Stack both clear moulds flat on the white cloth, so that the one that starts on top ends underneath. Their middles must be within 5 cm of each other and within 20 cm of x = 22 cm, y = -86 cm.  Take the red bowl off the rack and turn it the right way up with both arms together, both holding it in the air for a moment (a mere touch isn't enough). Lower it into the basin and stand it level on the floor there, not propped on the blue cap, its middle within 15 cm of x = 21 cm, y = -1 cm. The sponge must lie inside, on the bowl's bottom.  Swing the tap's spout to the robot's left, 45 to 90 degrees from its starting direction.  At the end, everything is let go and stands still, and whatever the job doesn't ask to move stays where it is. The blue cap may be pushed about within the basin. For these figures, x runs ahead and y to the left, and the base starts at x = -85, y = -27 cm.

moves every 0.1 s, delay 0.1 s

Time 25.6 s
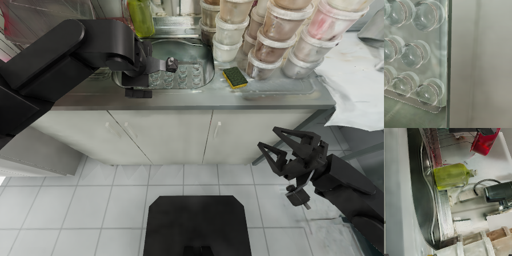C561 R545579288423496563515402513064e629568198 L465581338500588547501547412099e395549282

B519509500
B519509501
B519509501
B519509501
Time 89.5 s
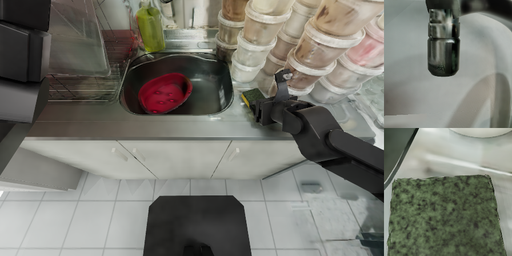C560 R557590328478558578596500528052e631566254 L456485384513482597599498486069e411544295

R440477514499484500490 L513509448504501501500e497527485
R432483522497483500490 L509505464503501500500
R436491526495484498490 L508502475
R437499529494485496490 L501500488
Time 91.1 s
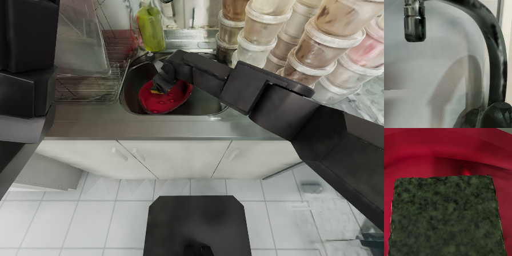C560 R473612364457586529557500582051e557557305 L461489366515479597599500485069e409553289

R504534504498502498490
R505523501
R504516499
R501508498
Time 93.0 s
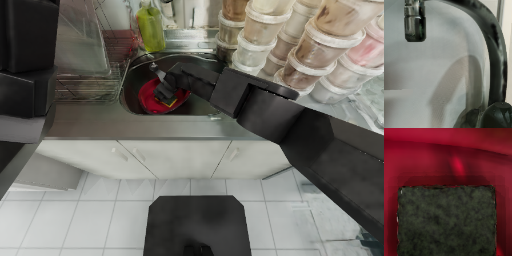C560 R474624366460587529558500581078e550558304 L461489366515479597599500485069e409553289

hold
R501496499
R501493499
R503482498
R507474498
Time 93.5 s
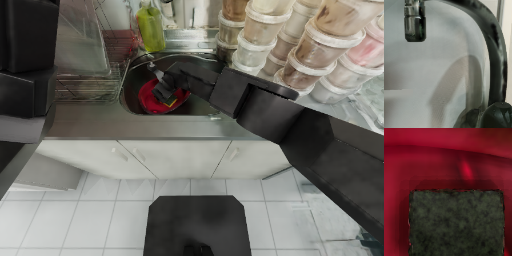C560 R472621364461588528557500582078e552558304 L461489366515479597599500485069e409553289

R513460498
R513450496
R515442491502500504500
R518440487503500505500
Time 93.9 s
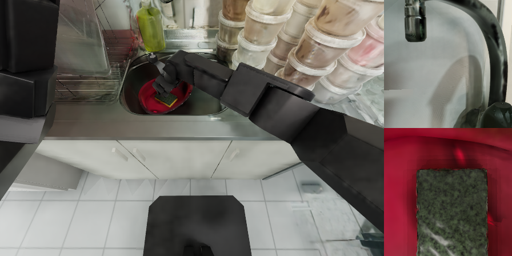C560 R478607361463589528559500581078e563559304 L461489366515479597599500485069e409553289

R527445480505500507500
R534452475506500509500e556506488
R543465466507501511500e564514478
R548474460508502511500
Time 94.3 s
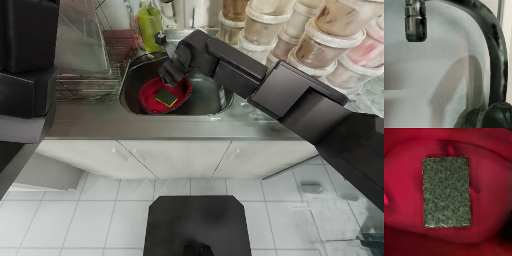C560 R489590355456583535561499579078e579560301 L461489366515479597599500485069e409553289

R550476457509502511500
R549473458509502511500
R544472463509502510500
R541476467508502509500
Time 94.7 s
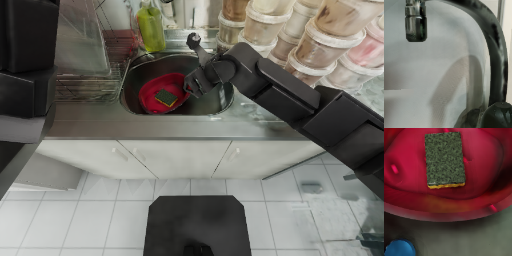C560 R510581339446571546565500576078e603567287 L461489366515479597599500485069e409553289

R528483477506501506500
R520489484503500503500
R509492493e508503489
R504495497e503504494
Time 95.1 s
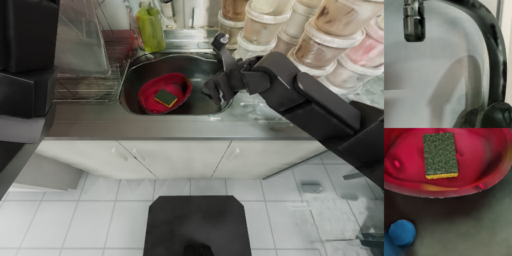C560 R517577333443565550566500576078e613568278 L461489366515479597599500485069e409553289

R503499500
R503499500
R503499500
R503499500
hold
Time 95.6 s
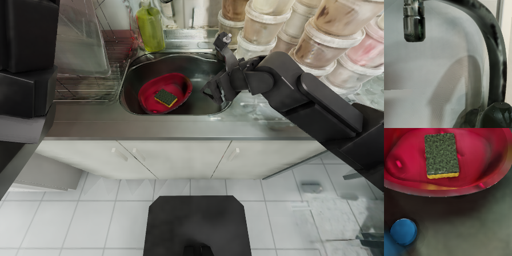C560 R518577332442565550566500575078e613569277 L461489366515479597599500485069e409553289

hold
hold
hold
hold
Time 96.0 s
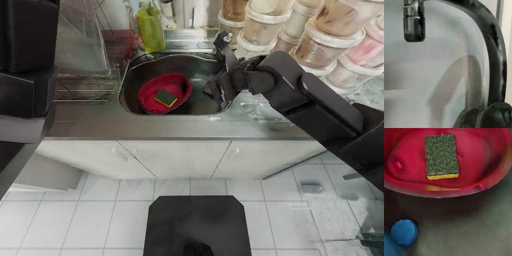C560 R518576332442564550566500575078e613569277 L461489366515479597599500485069e409553289

hold
hold
hold
hold
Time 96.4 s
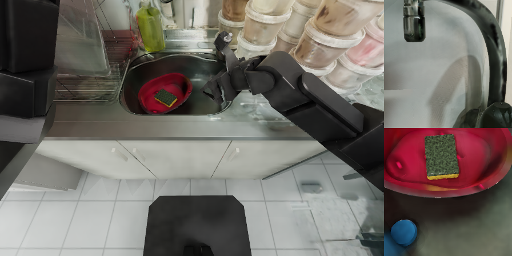C560 R518576332442564550566500575078e613569277 L461489366515479597599500485069e409553289

hold
hold
hold
hold
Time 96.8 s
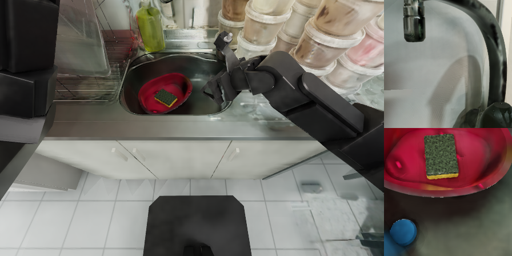C560 R518576332442564550566500575078e613569277 L461489366515479597599500485069e409553289

done
